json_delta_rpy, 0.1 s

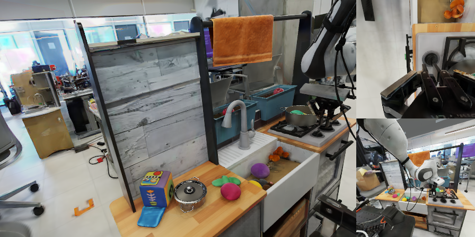R 596 -372 187, 9 -8 -99, 99 7 8, 19. Camera 245 434 538, 85 -41 -33, -48 -86 -14

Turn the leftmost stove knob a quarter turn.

{"arm": {"position": {"x": 0.2, "y": -0.4, "z": 0.7}, "rotation": {"roll": 0.1, "pitch": 0.1, "yaw": 0.0}}}
